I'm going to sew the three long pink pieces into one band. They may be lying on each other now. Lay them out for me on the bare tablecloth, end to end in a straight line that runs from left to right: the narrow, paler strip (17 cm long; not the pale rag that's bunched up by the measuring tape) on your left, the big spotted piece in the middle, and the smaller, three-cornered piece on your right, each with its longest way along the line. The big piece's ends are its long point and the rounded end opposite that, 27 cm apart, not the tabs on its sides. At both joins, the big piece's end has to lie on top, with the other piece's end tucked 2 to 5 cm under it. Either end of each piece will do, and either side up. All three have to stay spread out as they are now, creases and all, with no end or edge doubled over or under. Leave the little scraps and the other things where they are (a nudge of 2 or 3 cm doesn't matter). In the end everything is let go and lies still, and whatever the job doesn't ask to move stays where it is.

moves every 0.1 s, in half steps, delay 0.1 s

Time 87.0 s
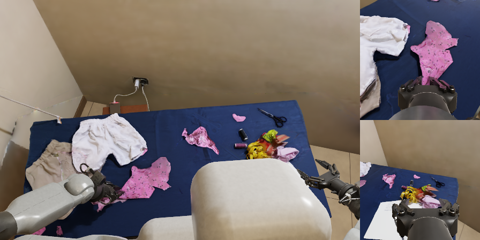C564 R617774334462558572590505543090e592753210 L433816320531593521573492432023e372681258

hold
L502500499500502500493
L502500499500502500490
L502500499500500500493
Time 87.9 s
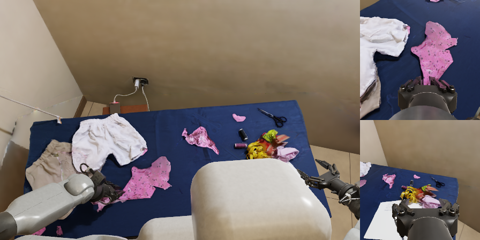C564 R617774334462558572590505543090e592753210 L433816321531593522572492432026e372681257

L499496498500500500512
L500478500500500500509
L503460501
L525458516502510499500
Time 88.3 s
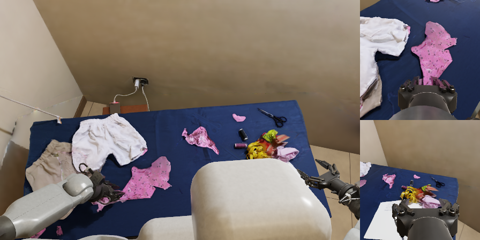C564 R617774334462558572590505543090e592753210 L432812320530593521573492432037e371681256

L542462527504518498500
L552476538506524499500
L560492540506526499500e521456618
L553500535503524501500e527464613
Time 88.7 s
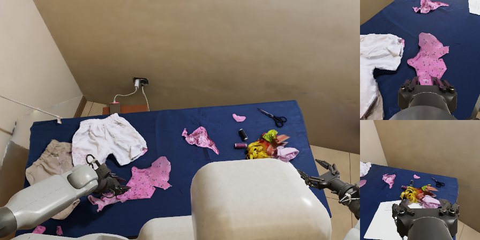C564 R617774334462558572590505543090e592753210 L444807327535592519561493421037e373677265

L548504533503524501500
L555504538504526500500
L552502538504524500500
L553500539504524500500
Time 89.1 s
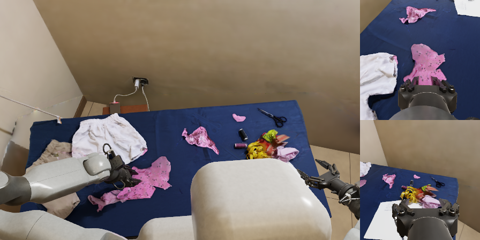C564 R617774334462558572590505543090e592753210 L454807333538591515546495411037e380673285

L556502540504526500500
L554500541504524500500
L553500539504524500500
L557500542506526499500
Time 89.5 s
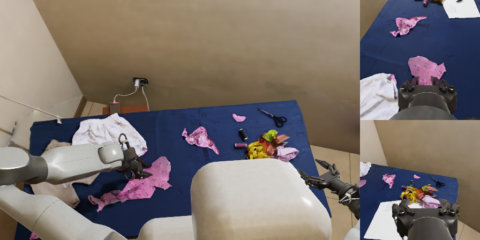C564 R617774334462558572590505543090e592753210 L466807341541591510529497404037e388672299

L553500539506524499500
L551502540505524502500
L557502542505526502500
L555500543504524500500e544512544
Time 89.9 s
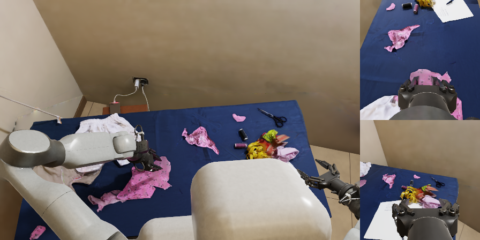C564 R617774334462558572590505543090e592753210 L478808348542590505511501401037e398673311

L552500542504524500500e543514541
L556500545506526499500
L555498543506524499500
L552500542504524500500
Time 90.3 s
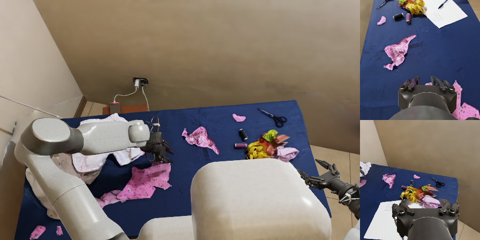C564 R617774334462558572590505543090e592753210 L489808355543590500493504400037e408675320

L556502545504526500500
L554500546506524499500
L553502544506522499500
L553502544505522502500
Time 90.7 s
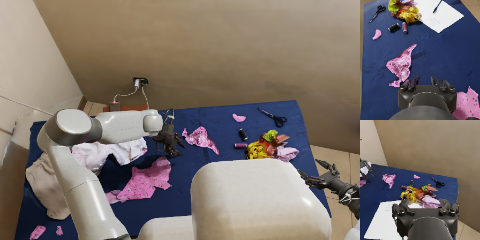C564 R617774334462558572590505543090e592753210 L501808363544590495475507403037e420677327

L552502542504520500500
L527500529504512500500e522518511
L519506522503506501500e512524505
L525508521
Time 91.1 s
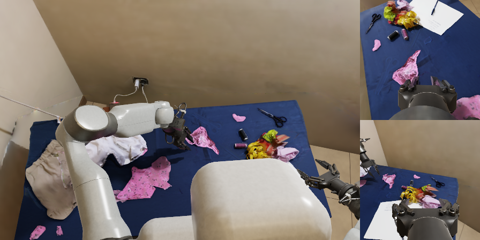C564 R617774334462558572590505543090e592753210 L508809368543590492465509407037e428680331

L530506522502504499500
L521506518502504499500
L516506516502504499500
L511504512
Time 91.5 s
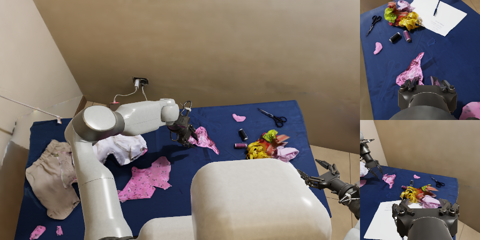C564 R617774334462558572590505543090e592753210 L513811371543590492462510408037e432684332

L510502510e502518499
L509504509e500520500
L509504509
L507504510
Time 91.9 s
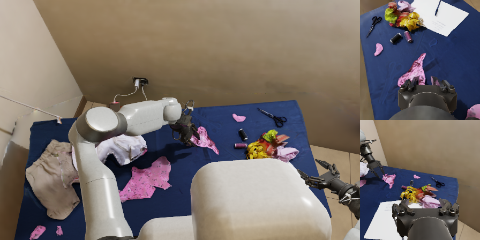C564 R617774334462558572590505543090e592753210 L515812372543590492462510408037e433687333

L509504509
L506502506
L502500504
hold
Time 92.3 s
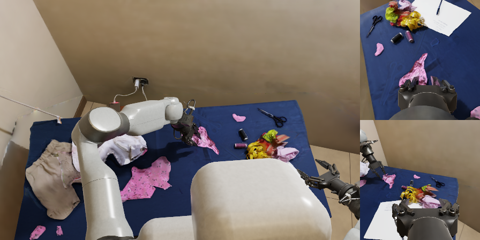C564 R617774334462558572590505543090e592753210 L516812373543590492462510408037e435688333

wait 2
L501504502498502501500
L499508503
L497512504
L496512502
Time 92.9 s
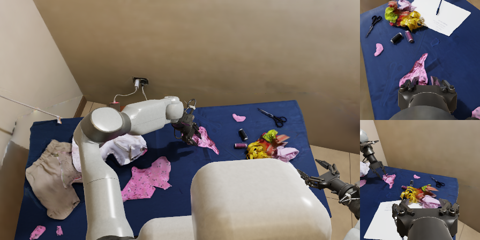C564 R617774334462558572590505543090e592753210 L516813374543590491461509408037e436689333

L496514502501502502500
L496514502
L496514502
L495514503e499518498
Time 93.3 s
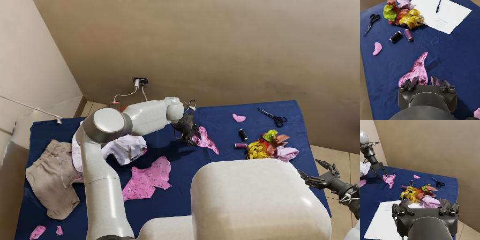C564 R617774334462558572590505543090e592753210 L516816374542590490460509409037e436691333

L495514503499502503500e499520498
L496510502
L500508504
L499510503
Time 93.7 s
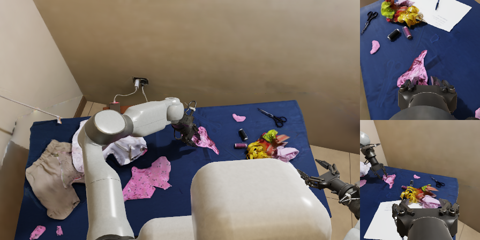C564 R617774334462558572590505543090e592753210 L516818374541590490460508409037e437693333

L500510500
L498510501
L499510503
L498512501
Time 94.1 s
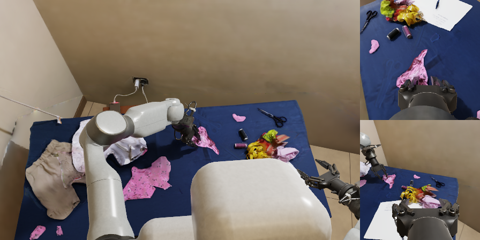C564 R617774334462558572590505543090e592753210 L516819374542590490459508409037e437694333

L500500500
L500500500
hold
hold
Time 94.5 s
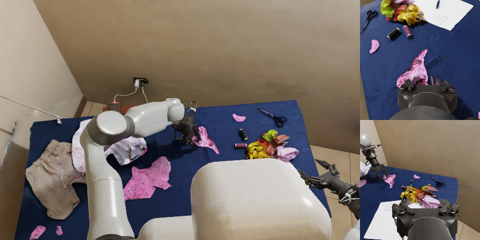C564 R617774334462558572590505543090e592753210 L517819374542590490460508409037e438695333

hold
L499504498
L499504498500500500462
L499504498500500500462
L496504497500500500475
L495506498500500500492
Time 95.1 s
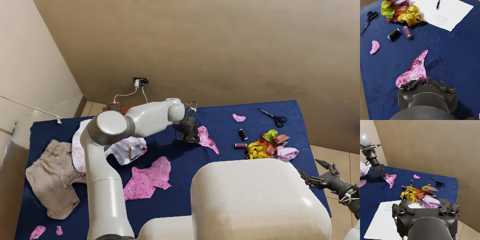C564 R617774334462558572590505543090e592753210 L517819374542590490460509409009e438695333

L496504500500500500492
L496504500498500501492
L496502500
hold
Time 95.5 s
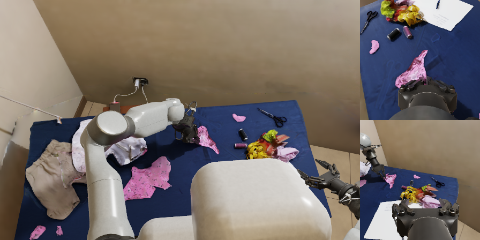C564 R617774334462558572590505543090e592753210 L517820374542590489459508409009e437695333

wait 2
L499498494500498500492
L498492488500496500492
L500490459500488500492
L506490435500480500492
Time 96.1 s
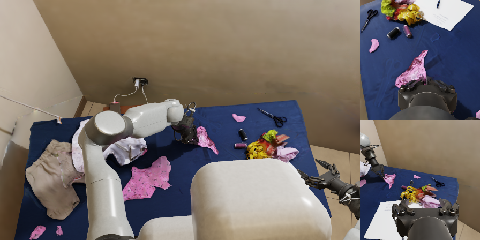C564 R617774334462558572590505543090e592753210 L515819373541591493465509407009e434694333

L511492441498488496492
L517492439498490496492
L513492436499480498492
L515492426498484496492
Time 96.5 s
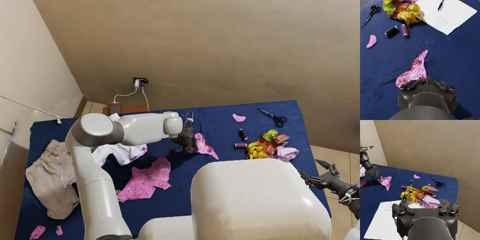C564 R617774334462558572590505543090e592753210 L515819361542591499478509403009e426692330

L514492424498484496492
L513492423498478496492
L515492426498482496492e482496492
L516492425498482496492e492492498
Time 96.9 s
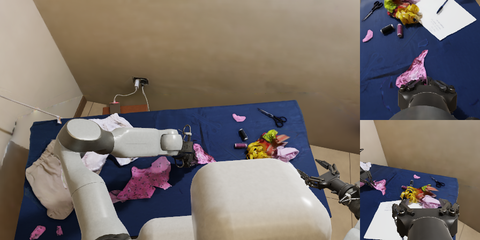C564 R617774334462558572590505543090e592753210 L516819347543590505493508401009e419694326

L508494427500480500492
L509494429499484498492
L513492427498482496492
L512492425498478496492e500506500
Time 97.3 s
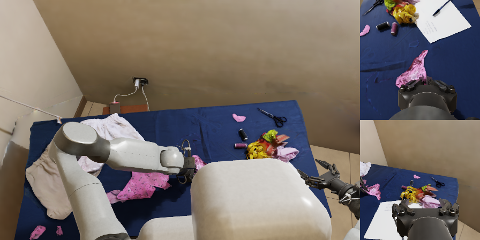C564 R617774334462558572590505543090e592753210 L515819335540591512508510401009e416695325

L513492427496482497492e514494508
L508494439500486500492
L507494451501486497492
L510494451498488496492e516500509
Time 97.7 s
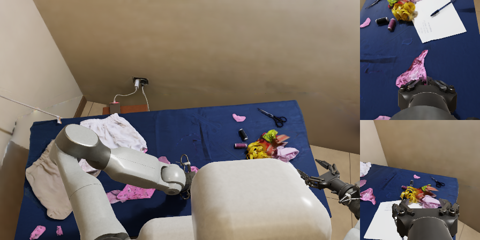C564 R617774334462558572590505543090e592753210 L516819323539590517521509403009e417697325

L509494466499488498492e528486519
L506494474500494500492
L507494483499496498492
L508494485499496498492e530480518
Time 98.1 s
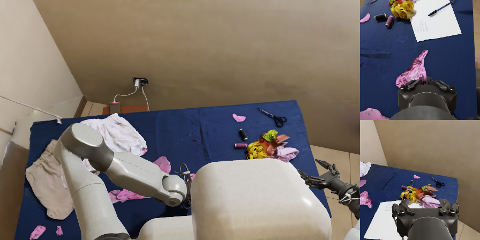C564 R617774334462558572590505543090e592753210 L516819317538591519527508404009e420697326

L507494487501494497492e537474523
L504494491
L503496489500496500492
L506494490
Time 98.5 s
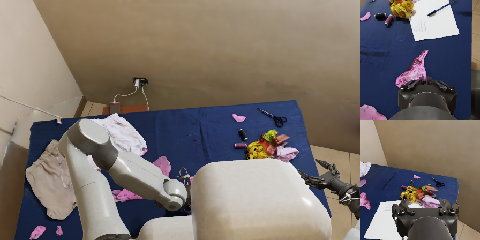C564 R617774334462558572590505543090e592753210 L516819315537590521531509405009e424695329

L509494488499496498492e521492509
L510494493e525488512
L506494499
L504494503
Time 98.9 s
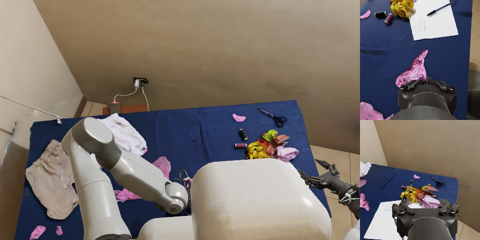C564 R617774334462558572590505543090e592753210 L516819313537591520533508406009e426695330

L505494502
L505494502
L505496502
L504496503
L504498503
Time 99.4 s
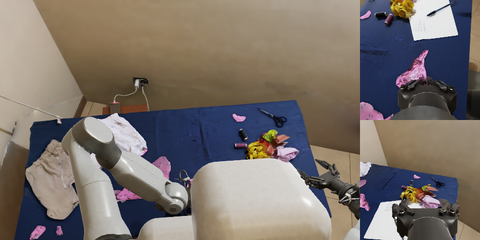C564 R617774334462558572590505543090e592753210 L517819313538590521533508406009e426694330

hold
hold
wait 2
L500500500500500500516
L500500500500500500516
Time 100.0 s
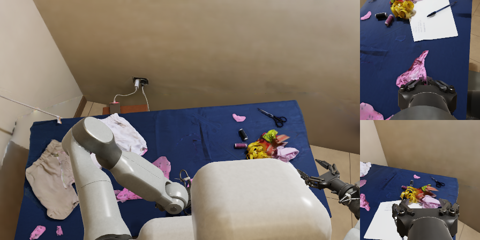C564 R617774334462558572590505543090e592753210 L517818313538590521533508406011e426694330

L500500500500500500513
hold
hold
hold
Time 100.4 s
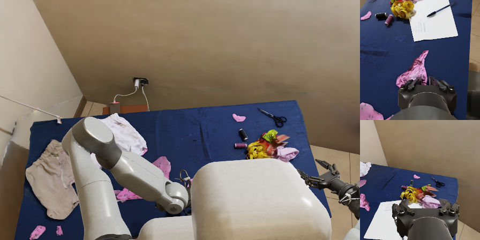C564 R617774334462558572590505543090e592753210 L517818313538590521533508406024e426694330

hold
L500498500500500500514
L500496500500500500514
L500480500500500500510
L500464500
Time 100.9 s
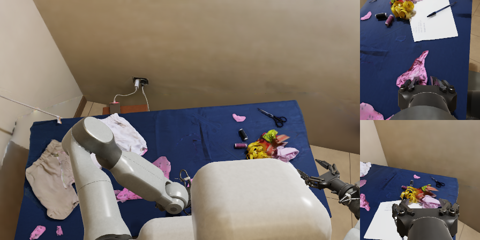C564 R617774334462558572590505543090e592753210 L517817313538590521533508406037e426693330

L494458506500494500500e493468499
L490460510500488500500e489472497
L484476518498476501500
L478490523496468502500
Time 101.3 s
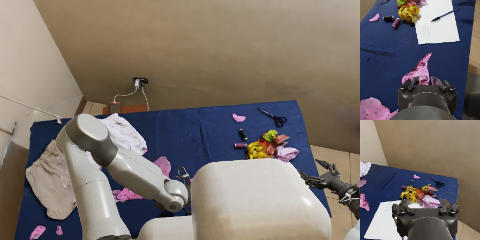C564 R617774334462558572590505543090e592753210 L515810316535591524542508410037e423689329

L477498524496466502500
L477498524498466501500
L475500525498466501500e496500497
L475500525496464502500e500494500
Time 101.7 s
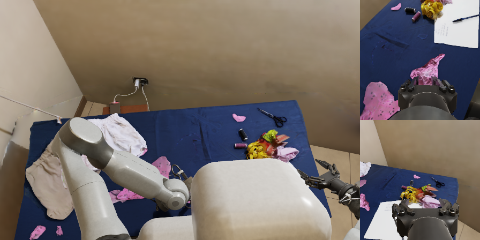C564 R617774334462558572590505543090e592753210 L510810321527592530564506424037e420691327

L473500530496464502500
L476500531496466502500
L473502530496464502500
L474500532498464501500e504494503
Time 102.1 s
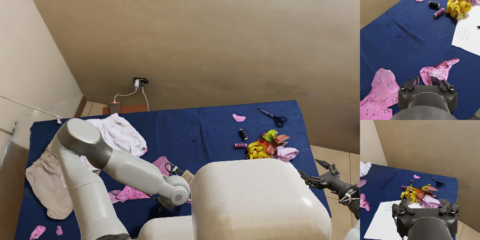C564 R617774334462558572590505543090e592753210 L504810327516593533582506443037e419692327

L473500530498464501500e507488505
L472498533499466503500
L473500530497466504500
L474500532496464502500
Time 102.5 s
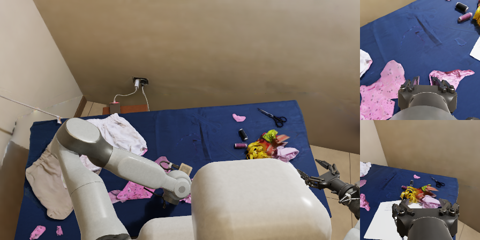C564 R617774334462558572590505543090e592753210 L498810332506594534594507466037e419691327

L474500532498464501500e504494503
L472500533498464501500e508488507
L472500533497466504500
L472500533497464504500
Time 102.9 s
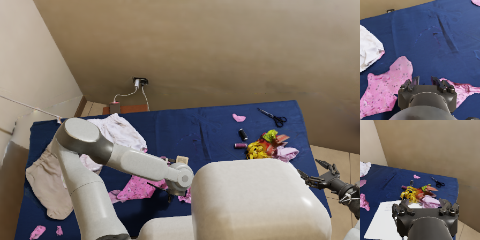C564 R617774334462558572590505543090e592753210 L493810338495595532599508492037e419691327

L475502534498466501500
L472504533498466501500e501494502
L473508530499478503500e504490503
L480508529501492502500
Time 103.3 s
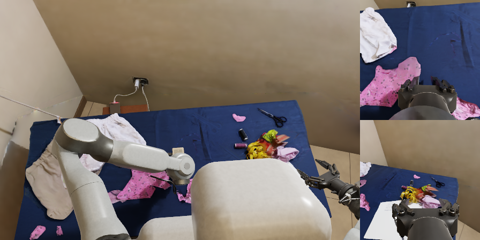C564 R617774334462558572590505543090e592753210 L488810344488595529599509513037e419692327

L478512519500494500500
L481510515
L487510509498496501500
L490508507
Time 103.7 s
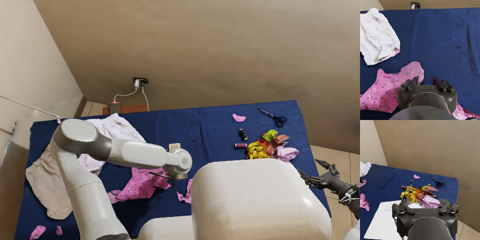C564 R617774334462558572590505543090e592753210 L485812347487595528598509517037e418691326

L491508509
L493506508
L490506507
L490508507
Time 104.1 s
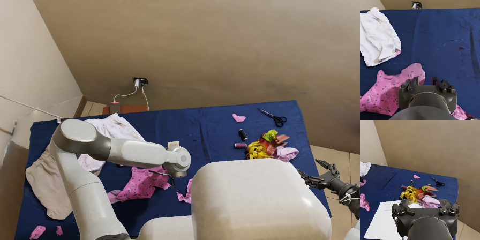C564 R617774334462558572590505543090e592753210 L484813349486595528598509517037e417692326

L493506504
L496504502
hold
hold
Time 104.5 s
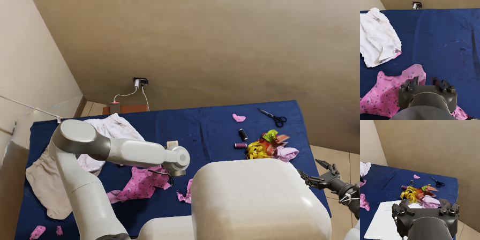C564 R617774334462558572590505543090e592753210 L483814350486595528598509517037e417692326

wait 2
L497506499
L496510497
L496512497500502500500
L497508499
L496508497
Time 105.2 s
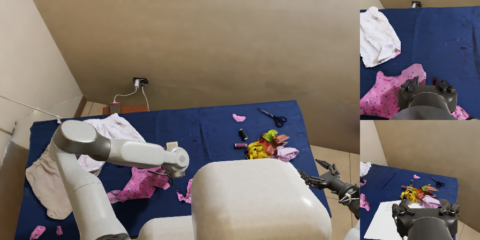C564 R617774334462558572590505543090e592753210 L483816349487595528598509516037e417693326

L498510496
L496512497
L497510499e507492505
L500508500e510490506
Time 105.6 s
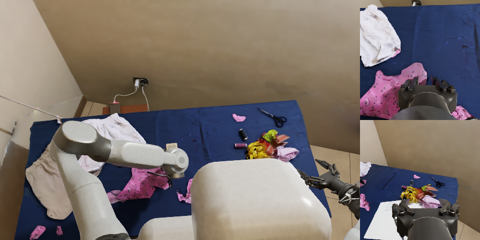C564 R617774334462558572590505543090e592753210 L482818349487595528598509516037e417693326

L499506503
L499508503
L500510500
L500510500
